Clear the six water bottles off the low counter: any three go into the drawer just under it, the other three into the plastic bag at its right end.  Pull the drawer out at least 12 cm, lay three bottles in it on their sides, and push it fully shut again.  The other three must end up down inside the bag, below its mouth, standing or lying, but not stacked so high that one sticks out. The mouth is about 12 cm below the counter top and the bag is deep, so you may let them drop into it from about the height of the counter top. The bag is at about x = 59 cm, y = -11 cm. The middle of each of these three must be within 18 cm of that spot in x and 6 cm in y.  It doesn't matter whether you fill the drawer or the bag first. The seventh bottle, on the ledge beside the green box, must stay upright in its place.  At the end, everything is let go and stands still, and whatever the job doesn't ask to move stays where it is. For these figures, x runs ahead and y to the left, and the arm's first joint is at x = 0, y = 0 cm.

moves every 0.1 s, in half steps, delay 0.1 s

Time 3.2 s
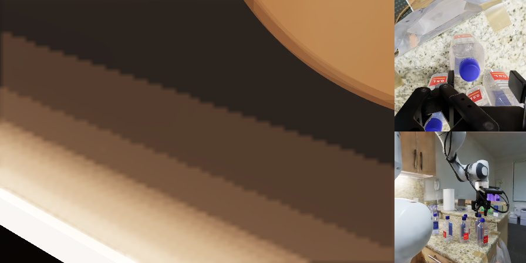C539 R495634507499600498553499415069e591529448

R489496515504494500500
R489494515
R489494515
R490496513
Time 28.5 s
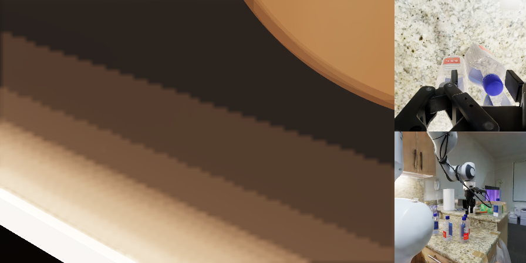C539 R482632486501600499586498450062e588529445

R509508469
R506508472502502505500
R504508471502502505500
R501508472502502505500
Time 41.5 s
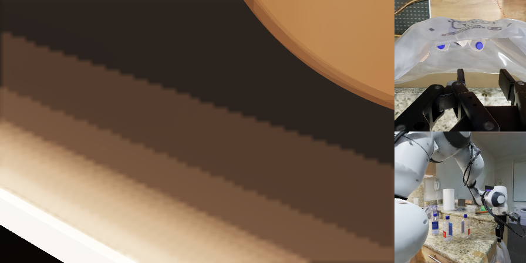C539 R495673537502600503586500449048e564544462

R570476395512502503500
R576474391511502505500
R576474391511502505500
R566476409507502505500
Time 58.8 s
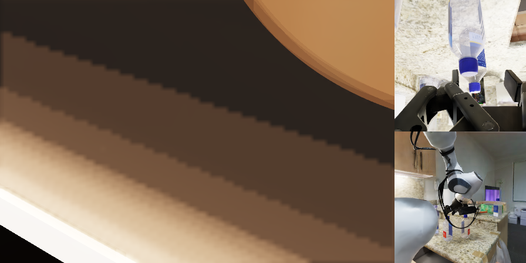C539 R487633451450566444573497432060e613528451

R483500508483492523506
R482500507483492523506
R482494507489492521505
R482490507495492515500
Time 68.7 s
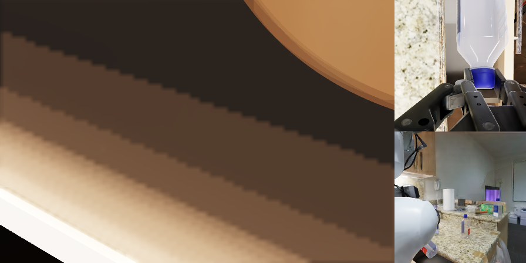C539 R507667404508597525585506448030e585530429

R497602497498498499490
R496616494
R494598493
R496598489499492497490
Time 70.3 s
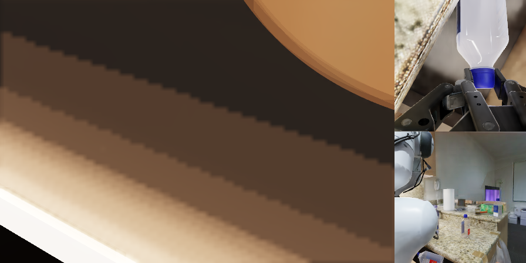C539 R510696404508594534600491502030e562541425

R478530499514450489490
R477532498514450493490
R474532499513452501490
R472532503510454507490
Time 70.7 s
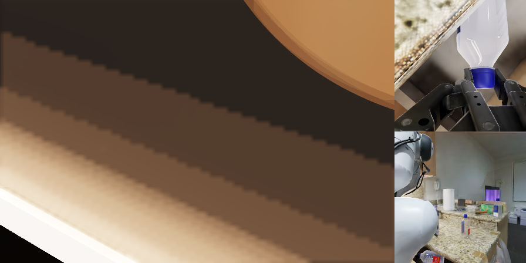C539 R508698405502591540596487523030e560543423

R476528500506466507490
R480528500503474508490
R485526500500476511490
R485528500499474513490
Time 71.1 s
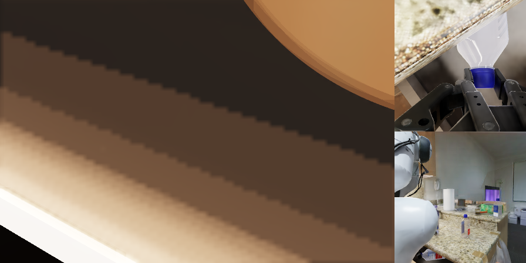C539 R504700406488589544590490543030e559544421

R493526497498482510490
R495526498499484508490
R493524495499484508490
R496522494498488505490
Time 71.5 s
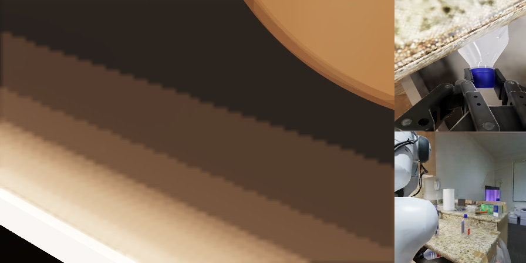C539 R502702407479588544585494552030e559545420

R501522494497494503490
R501520492
R501518492
R501518492
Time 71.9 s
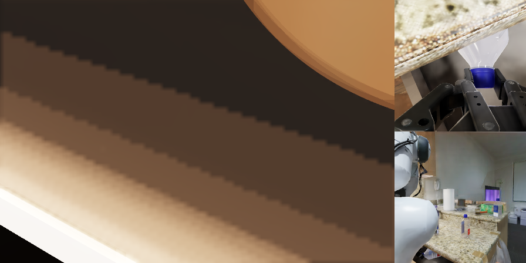C539 R502702407475587543583496555030e559545420

R501518492
R501516494
R500514496
R495508496
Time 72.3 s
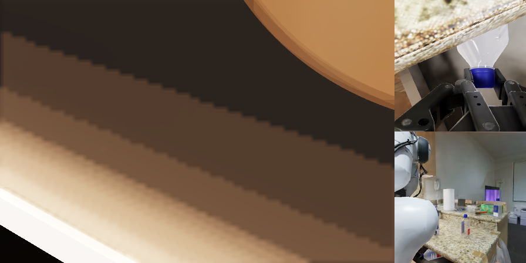C539 R503704407476588542583496555030e558545420

R493504495
R491500496
R495498498
hold
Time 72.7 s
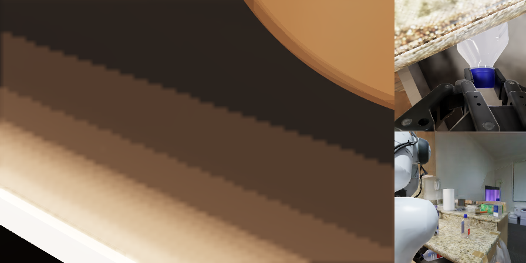C539 R502704406476588542583497555030e557546419

hold
hold
hold
R502500501500500500514
R502500501500500500507
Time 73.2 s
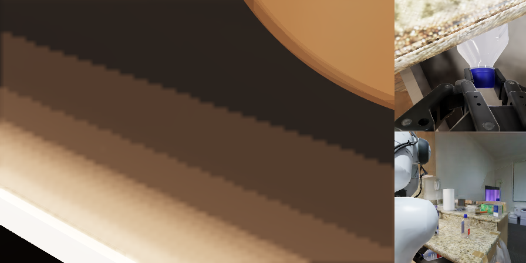C539 R502704406476588541583497555030e557546419

R502500501500500500507
hold
hold
hold
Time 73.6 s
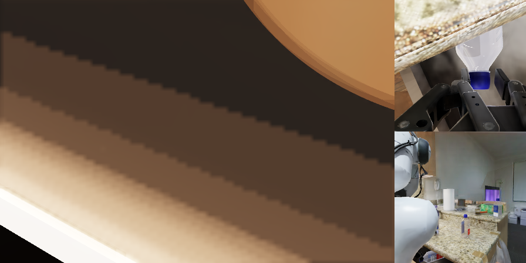C539 R502704406476588541583497555037e558546419

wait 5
R502490501
R504480500
R508452497
R511426494
R518396493496502498500
R524376495495502498500
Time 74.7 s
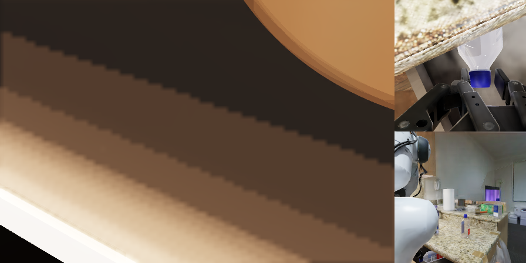C539 R502700404476588540584498554037e562543421

R528360501484508493500
R532352507474514491500
R514354517464518488500
R497356527459520489500
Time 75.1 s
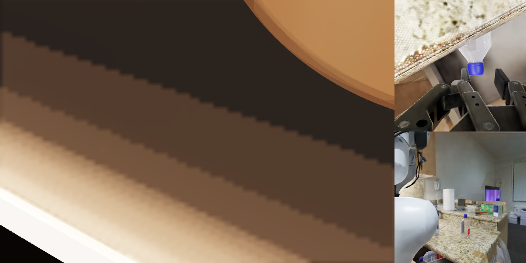C539 R503682402482593531588501547037e576534426

R476366535457520490505
R462374538454520491505
R453382538452520490507
R448386538453520488500
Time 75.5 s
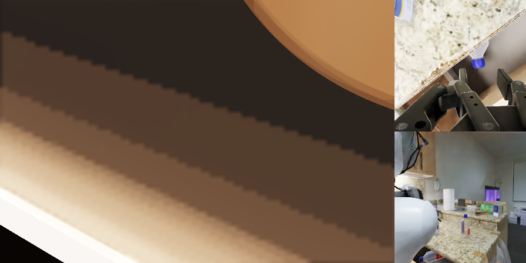C539 R497663406490599510594506534043e590529431

R445386535454520486505
R440384528454520486500
R438382523452518485505
R437382520450518485500
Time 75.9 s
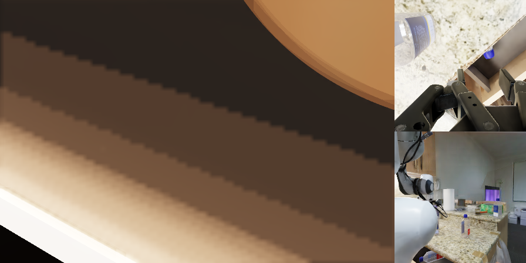C539 R487648413494599489598508519048e595527435

R435382518447518486505
R432384516447518486500
R429400512447516487505
R425414511446512489500
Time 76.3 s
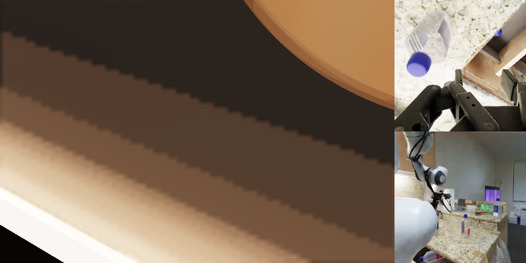C539 R479630418497594466600505503053e593528438

R429446508443508490506
R430472506442504492500
R434504506441498496505
R439522504441494500500
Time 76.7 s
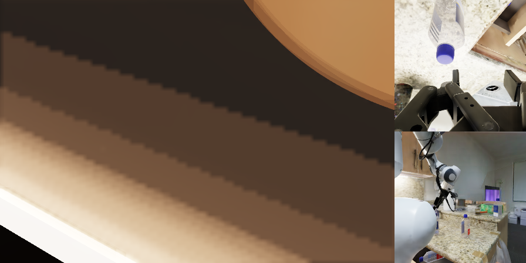C539 R471625421497582443600500495059e584530440

R450522500455492502500
R455518498459492504500
R459508493463492505500
R463500490464492506500
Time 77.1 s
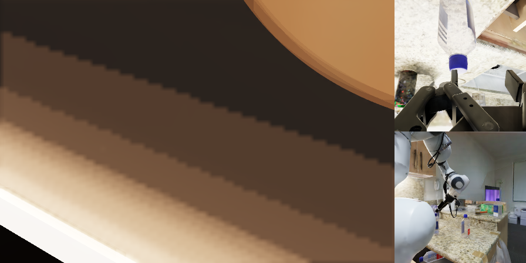C539 R466631423499570429600497495062e573534443

R466498494468494508500
R469494495473494508500
R471492496474494508500
R474490495474494508500
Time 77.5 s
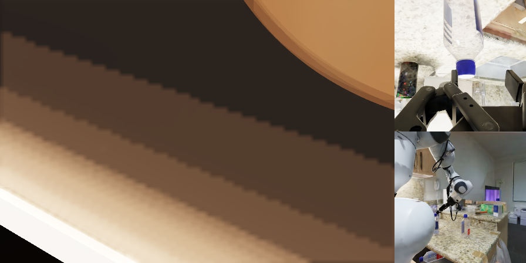C539 R464634423499563422600497496062e567538445

R473490497474494508500
R474490495474496508500
R476486496479496508500
R479482493483496510500
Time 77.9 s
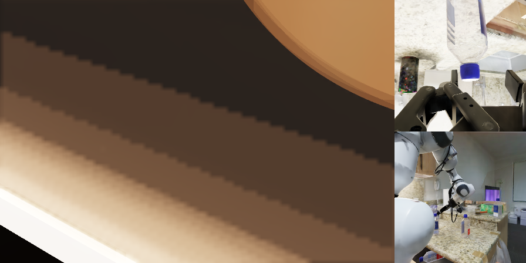C539 R462636424499558418600496496062e563540446

R482478492487494510500
R484474491487494510500
R485474489487496510500
R486476492490496509500
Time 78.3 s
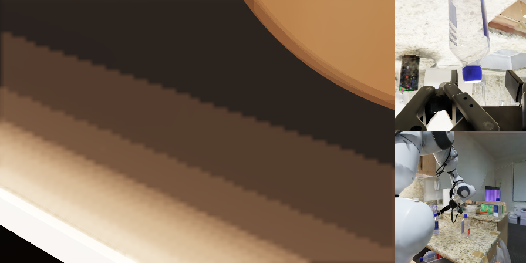C539 R462636424499556417600497496062e562541447

R487482494490496507500
R493488497494498504500
R495496498
hold
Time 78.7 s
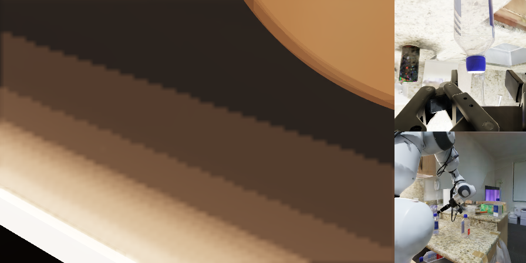C539 R460633423498553415600500498062e561541448

hold
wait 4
R502508486
R501520472
R500528461
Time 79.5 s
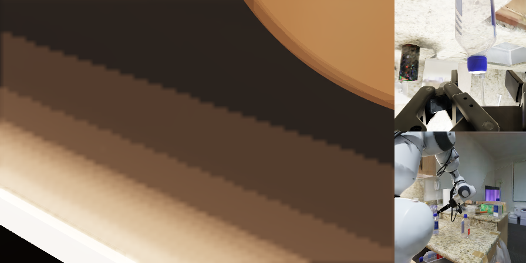C539 R460634422499552414600500498062e561542447

R501536457
R502538461
R501536468
R502530477
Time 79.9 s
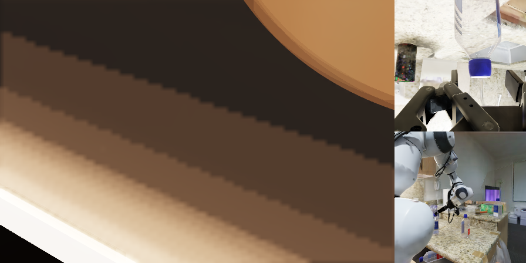C539 R460637416500551414600499499062e559542447

R502524481505502502500
R503520488505504502500
R502518490505504502500
R502516495504504502460
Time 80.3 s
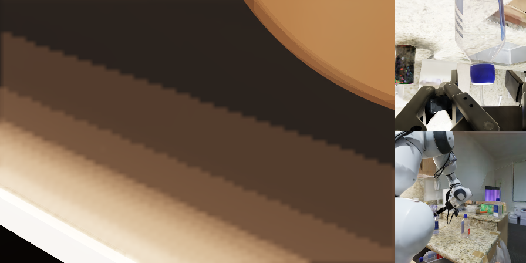C539 R459639414500551414600499499062e559543446

R504514495504504502460
R503514497504504502460
R503514497504502502460
R503512497505502502460
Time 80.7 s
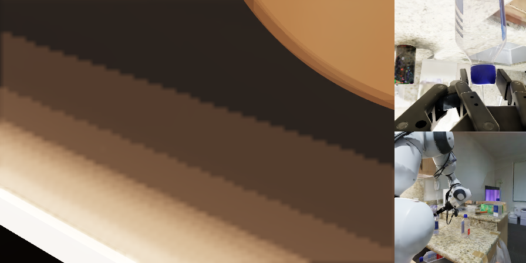C539 R459639414500551414600499499032e559543446

R503510497504502502468
R505510498504502502470
R506510501504502502470
R508510501504502502470
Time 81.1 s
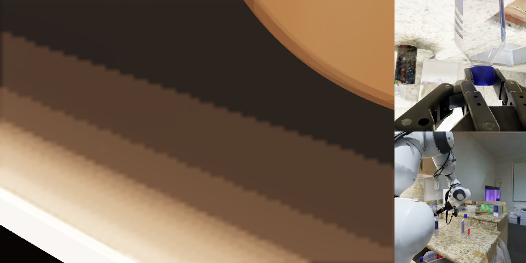C539 R459639413499551414600500498030e559542445

R505510502
R505510502
R505510504
R505510504
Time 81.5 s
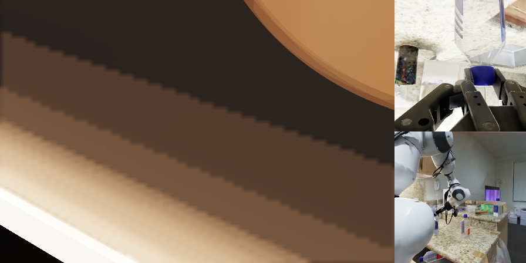C539 R459639413498552415600501497030e560542445

R505498504
R505486504
R511472505508500497490
R519460506513504495490
R535462511528508491490
R550466511536514487490
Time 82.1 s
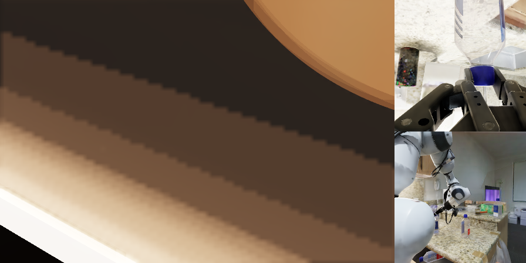C539 R460639414496557418600501496030e564539444

R561468509544516484490
R571470507546520485490
R573474508547520483490
R574476511546522485490
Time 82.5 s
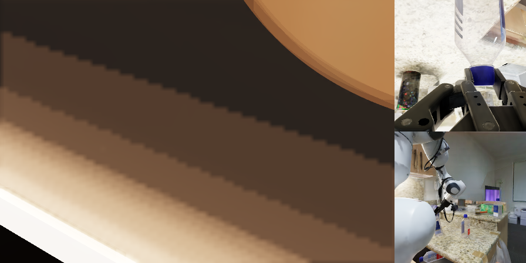C539 R466638415494573431599497489030e573534441

R573478512546522485490
R571480512546524485490
R575488513548524486490
R578494512548524486490
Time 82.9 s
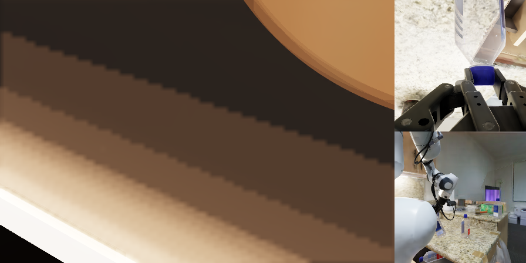C539 R476639416494587452598495479030e586529438

R585506515545524487490
R590514518545524487490
R575512518534520491490
R574516520532520492490
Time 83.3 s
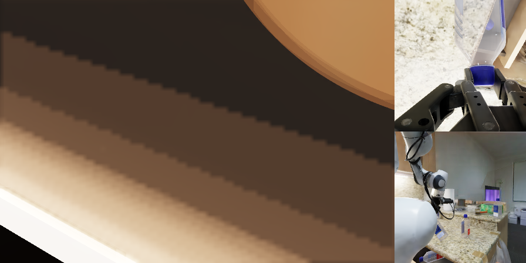C539 R489643417497597475595495469030e597527437

R576520520532520492490
R579524524532520492490
R582528523534520493490
R583528525536520494490
